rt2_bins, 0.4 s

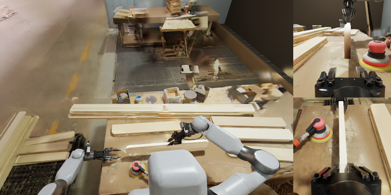R 425 -126 143, 0 63 -77, 100 -1 -1, 19. L 430 236 45, 6 -98 -21, -100 -6 0, 50. Camera -99 48 1164, 70 -4 -71, -8 -100 -2

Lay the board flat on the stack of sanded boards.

0 128 128 128 128 128 128 254 128 129 128 128 128 128 110
